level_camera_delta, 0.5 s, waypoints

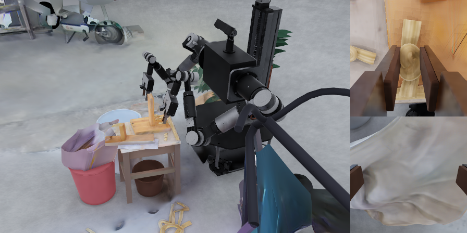R -223 1174 1983, -21 97 -10, -34 3 94, 74. L -62 1019 1449, -30 95 -5, -17 0 98, 15. Camera 1529, 0 56 83, 100 0 0

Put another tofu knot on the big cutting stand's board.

L493514507500463500500
